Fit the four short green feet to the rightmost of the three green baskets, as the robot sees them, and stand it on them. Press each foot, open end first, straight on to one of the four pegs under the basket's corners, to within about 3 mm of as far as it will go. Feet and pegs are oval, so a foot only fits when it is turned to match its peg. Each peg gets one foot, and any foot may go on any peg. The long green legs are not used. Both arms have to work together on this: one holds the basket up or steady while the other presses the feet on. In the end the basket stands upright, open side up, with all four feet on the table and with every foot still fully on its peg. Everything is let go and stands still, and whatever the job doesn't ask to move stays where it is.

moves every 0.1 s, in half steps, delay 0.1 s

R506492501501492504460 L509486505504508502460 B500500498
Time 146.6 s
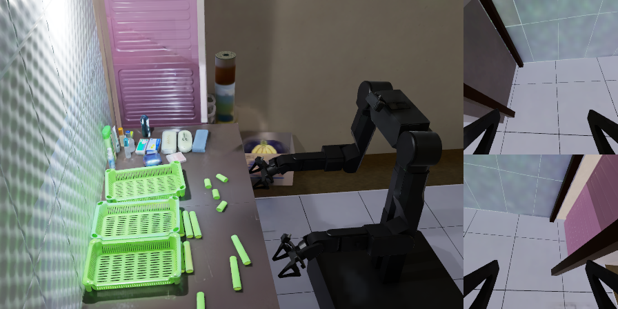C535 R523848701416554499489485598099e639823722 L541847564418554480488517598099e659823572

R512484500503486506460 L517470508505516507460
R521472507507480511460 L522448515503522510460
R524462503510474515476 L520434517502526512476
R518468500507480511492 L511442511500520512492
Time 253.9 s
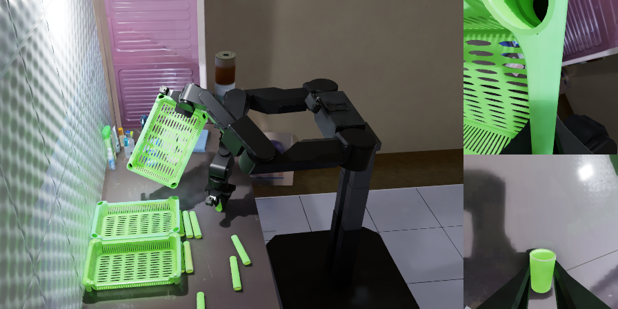C535 R490806604500600499409500542024e505724676 L457720646479566572538437568013e523714564

R503462512
R498432536497490510490
R485408557491482521490
R472402579488482531490
R480412580486482531490
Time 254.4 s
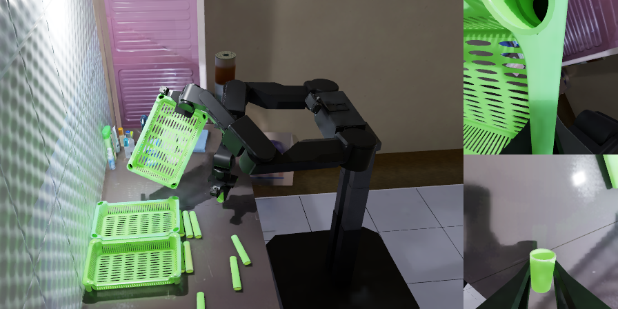C535 R488794611488599495406490532024e506716685 L457720645479566572537437568013e524714563

R494424578486482530490
R492426580488486531490
R492428582488488533490
R488426577486492534490
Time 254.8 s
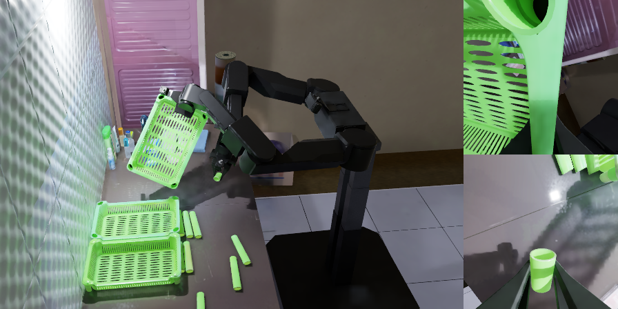C535 R485781625467593483407471523024e509706704 L457720645479566572537437568013e524714563

R492428576488494533490
R491430571488496535490e534480599
R490428565487498537490e535486593
R494430562486500532490
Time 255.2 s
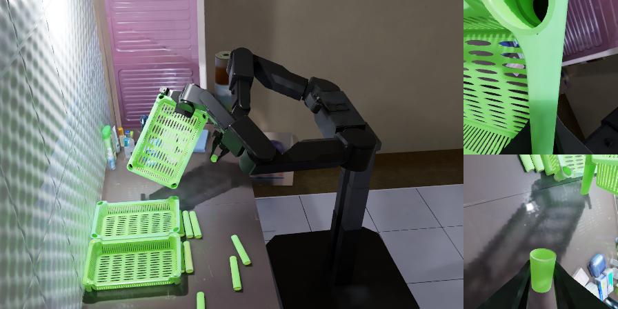C535 R482770639446581476416451524024e514700720 L457720645479566572537437568013e524714563

R493424554486500534490
R489422555487502537490
R489430553489506537490
R490432549490506535490
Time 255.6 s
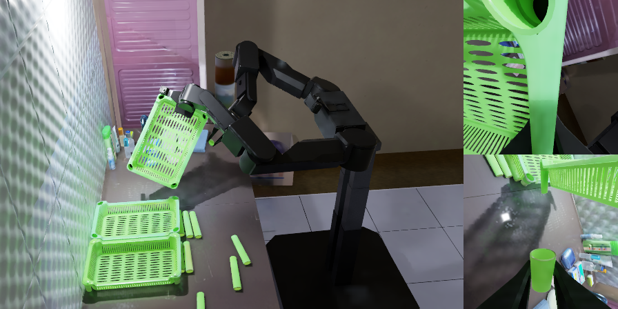C535 R478757648427561470432433529024e520698732 L457720645479566572537437568013e524714563

R493432539492504535490e524504545
R489426539491508537490e521510543
R490430529490510533490
R492430517490508535490
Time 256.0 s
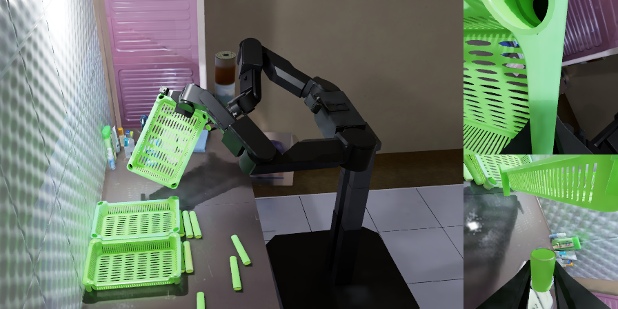C535 R475744654412539471453419535024e523698738 L457720645479566572537437568013e524714563

R493436505493506527490
R495446495496506520490e499496496
R496446483496502514490e497496492
R498458471495500505490
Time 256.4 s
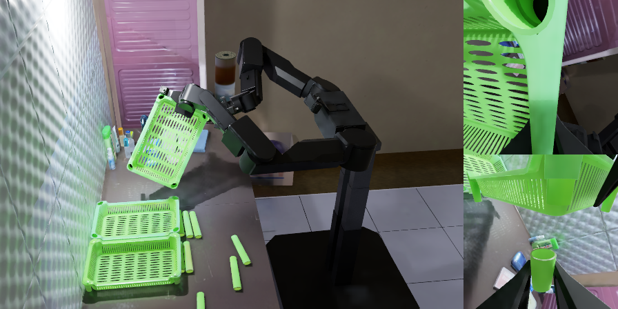C535 R475735653407525473466414538024e523698737 L457720645479566572537437568013e524714563

R492474487
R492476497
R491480505
R491480505
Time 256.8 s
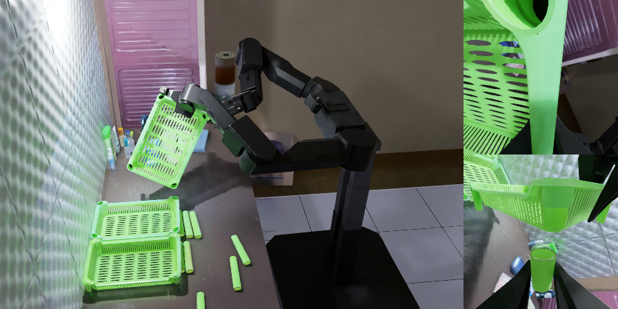C535 R475735651407525473466414537024e522697735 L457720645479566572537437568013e524714563

R493480505
R493480505
R493486505
R495488505
R498490504
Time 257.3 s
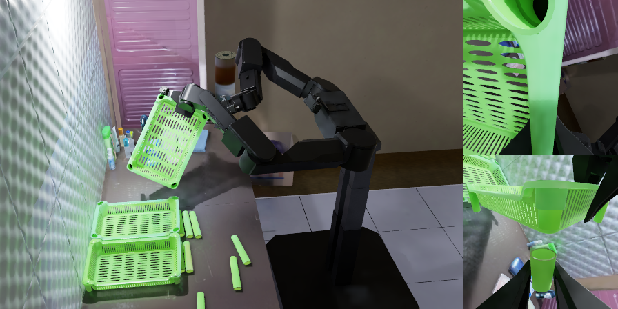C535 R474733651407525473466414539024e522697735 L457720645479566572537437568013e524714563

R500494502
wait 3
R494500499
R488500497
R485498492500500498490
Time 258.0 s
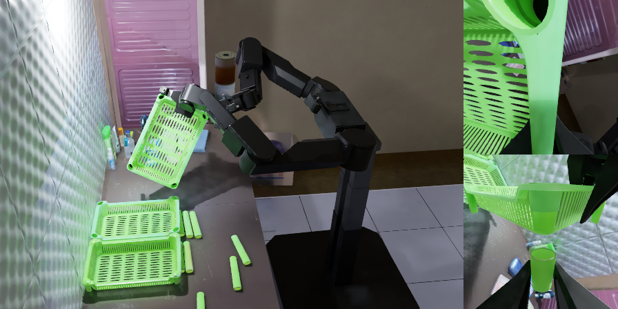C535 R473732651406524474467414540024e522697735 L457720645479566572537437568013e524714563

R488498486
R494496487
R500498482
R505498476
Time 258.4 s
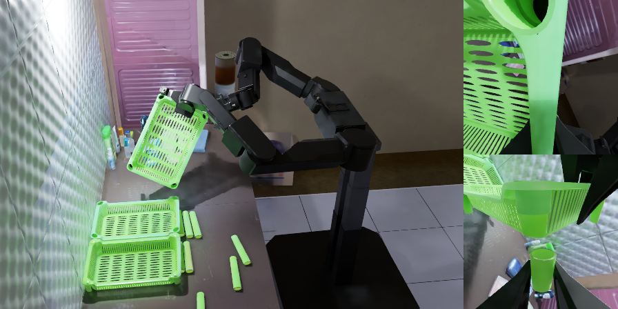C535 R471731651406524475467415540024e522696735 L457720645479566572537437568013e524714563

R505496476
R505496478
R505494480
R504494484
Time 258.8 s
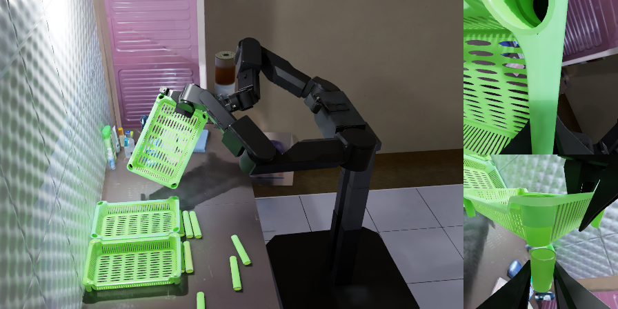C535 R471731649407525475466415540024e521696733 L457720645479566572537437568013e524714563

R504494486
R503498490
R503500490
R503500490
R503500490
R503500492
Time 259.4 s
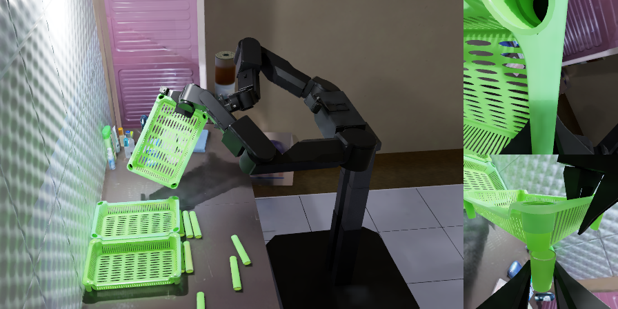C535 R472730647407525474466414539024e521695732 L457720645479566572537437568013e524714563

R502500496
R500498498
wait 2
R500500500
R500500498
R502500496
R503498492
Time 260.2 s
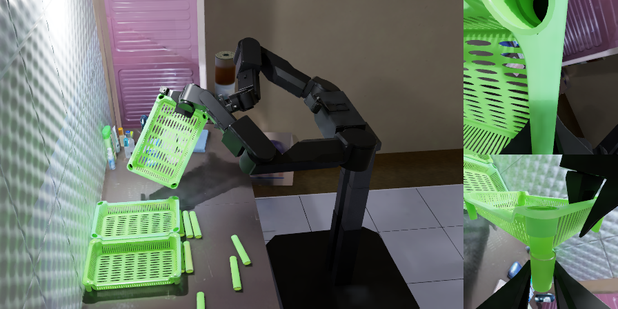C535 R472731647407525474466414539024e521695731 L457720645479566572537437568013e524714563

R501494490
R502490484
R502488482
R503486476
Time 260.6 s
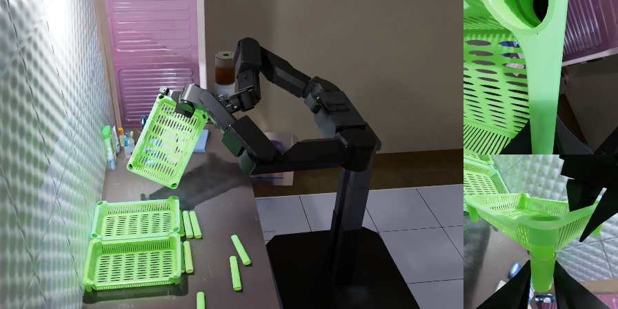C535 R472729644407525474466414539024e520694729 L457720645479566572537437568013e524714563

R503486476
R502488482
R505484480
R505482478 L499500504
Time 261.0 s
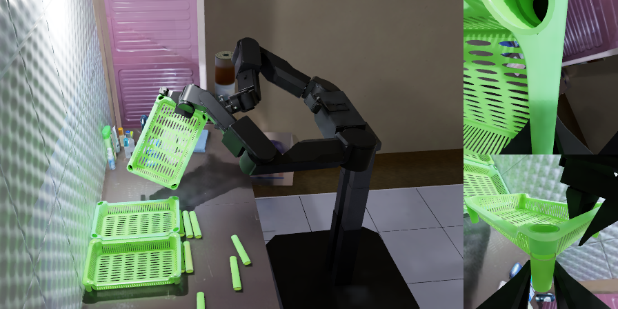C535 R472729642407527476466415539024e519693726 L457720644478566572537437569013e524714563

R506480472 L501498504
R508478469499494504490 L501498506
R509478473498494504490 L505500509
R509478477498494504490 L504502519
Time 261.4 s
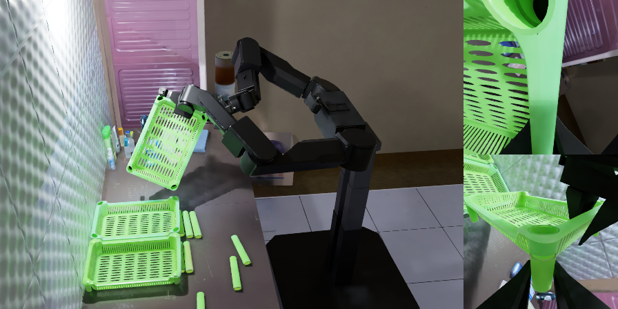C535 R472728641407528477465415539024e519692724 L456720643478566572536437569013e524714562

R511480477498494504490 L505508525
R511480479497492506490 L504510529
R511480477497492506490 L506510531
R511482479498492504490e503486488 L506510529
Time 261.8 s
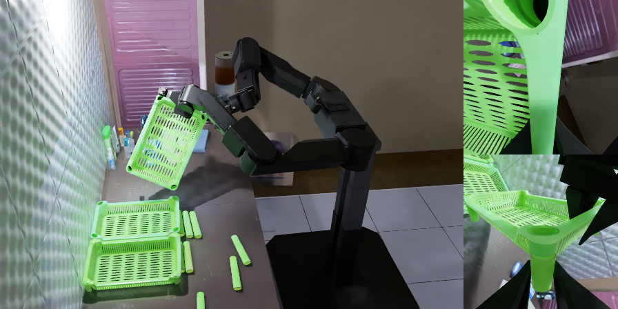C535 R472728641407528478465415539024e519692724 L456720643477566572536437569013e524714562

R513482479498492504490 L506510529
R512484483499496504490 L506510529498506500490
R510488485499494504490 L507510527
R508488485499494506490 L507510527
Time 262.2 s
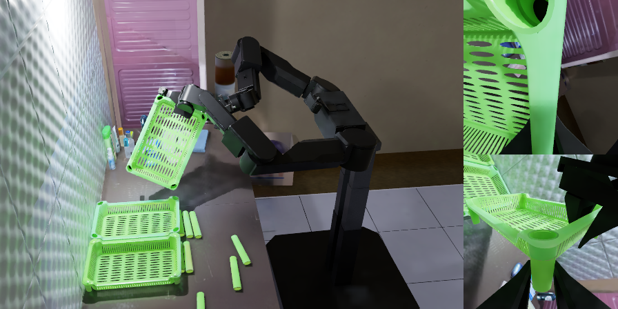C535 R472728640407528477465415540024e520691723 L456720643477566572536437569013e524714563

R508488487499494506490 L505510527
R510490487499494504490 L507510527
R508490487499494504490 L505510527
R508490487499494504490 L505510527
R508488487499494504490 L507510527
R508488487499494504490 L507510527
R508490487499494504490 L507510527
R508490487499494504490 L507510527
R508490487499494504490 L505510527
R507494495499494504490 L507510527
R506498503499494504490 L507510527
R505500511499496504490 L507510527
R504504517 L507510527
R504504513500496502518 L507510525
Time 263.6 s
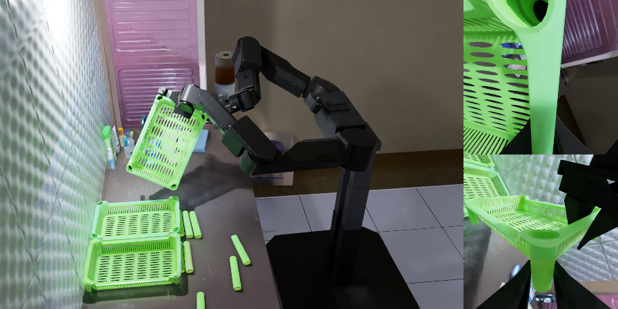C535 R472728641407527476465415539024e520691724 L456720644477566572537437569013e524714563

R505504507500496502518 L505508521
R501502504498498502516 L504506513
R501506506
R501508506 L501496496
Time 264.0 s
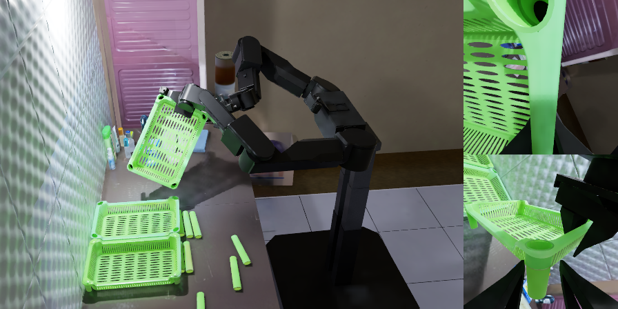C535 R472727641407526475466415539039e520691725 L456722647479567571538438569013e523714565

R501508506 L501496496
R504506502 L501496496
R515504510 L501498496
R526502515 L501498496
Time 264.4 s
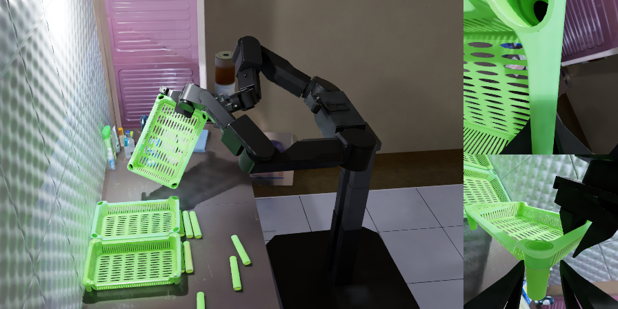C535 R473727641407525474466415539040e521691726 L457721647479567572538438569013e523714565

R539500523 L497498496
R543494530 L495498493
R537490529 L495508495498502502490
R529492522 L496516498495506505490
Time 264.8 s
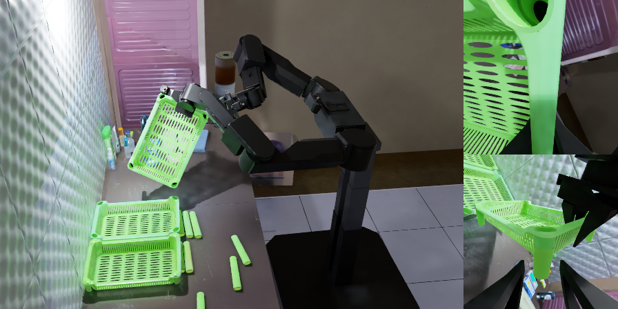C535 R481726644407525473465415539040e522690729 L457721648480566572540439568013e523715565

R523490523 L498536502486514512490
R523488527 L499554504480522518490
R517482528e529476524 L501564506478524517490
R513482526e529476522 L501566508476524517490
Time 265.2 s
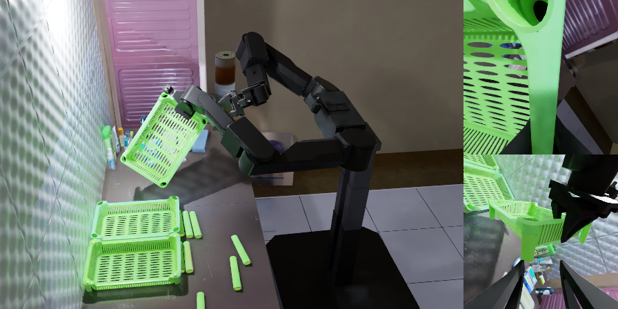C535 R485724648407524472466415539040e525688732 L458728650482571568557451566013e522716566

R509482527 L499566508475524519490
R504488529 L497566506475522519490
R503488527 L494572499476520517490
R505482523 L493574495473520519490e497498510
